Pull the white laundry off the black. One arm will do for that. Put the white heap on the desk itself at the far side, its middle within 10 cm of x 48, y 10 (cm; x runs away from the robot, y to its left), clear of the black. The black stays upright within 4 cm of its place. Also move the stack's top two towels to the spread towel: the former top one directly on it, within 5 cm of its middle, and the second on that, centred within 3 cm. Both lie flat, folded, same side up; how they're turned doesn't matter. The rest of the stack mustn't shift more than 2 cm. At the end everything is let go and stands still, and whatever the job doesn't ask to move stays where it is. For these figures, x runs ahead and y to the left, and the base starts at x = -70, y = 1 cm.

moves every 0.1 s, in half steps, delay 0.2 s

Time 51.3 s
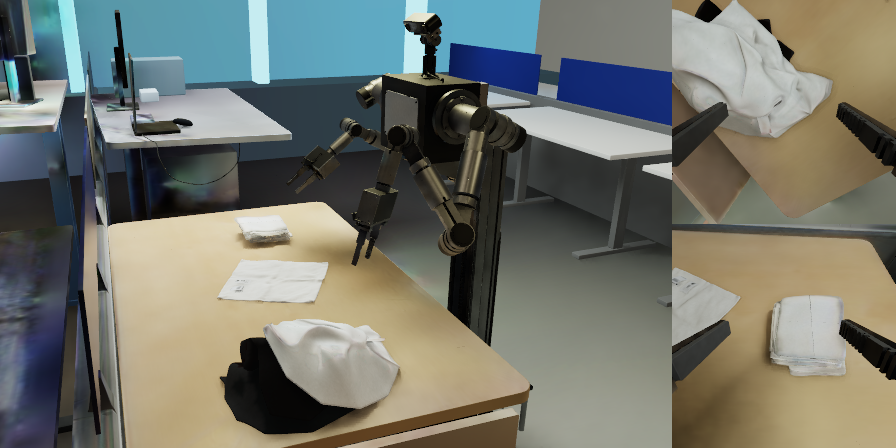C519 R461661800427562471461497592092e571639861 L517649607473596489536521591092e575629597 E500534

B518494500
B518494500
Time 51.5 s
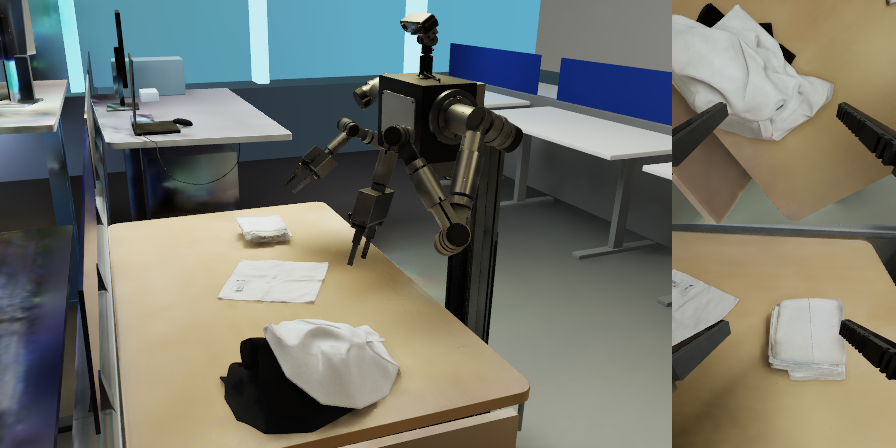C519 R459661800427562471461497592092e569639860 L516649607473596489536521591092e573629596 E500534

B518494500
B513495500
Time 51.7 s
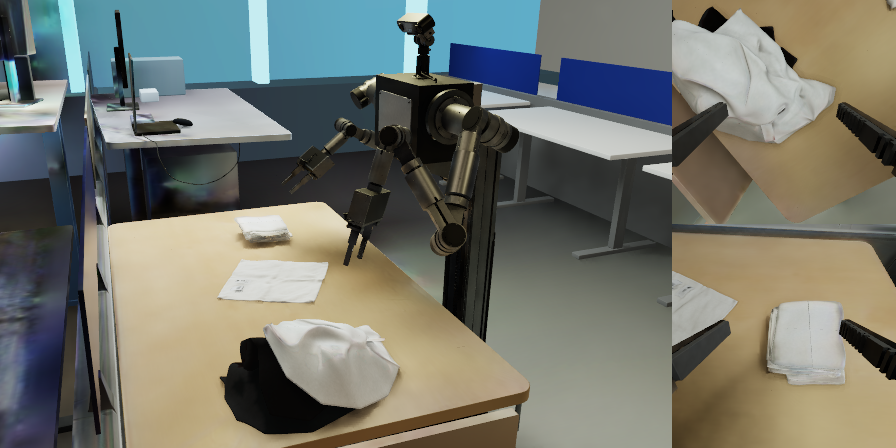C519 R456661799427562471461497592092e566639860 L512649606473596489536521591092e570629596 E500534

B509496500
hold
